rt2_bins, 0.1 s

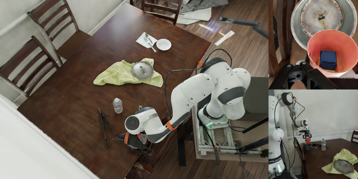R 510 161 160, -6 -16 -99, 95 -32 -1, 71. Camera 502 484 1363, 3 -46 -89, -100 -7 0

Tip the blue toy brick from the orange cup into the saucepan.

0 129 129 124 107 136 128 165
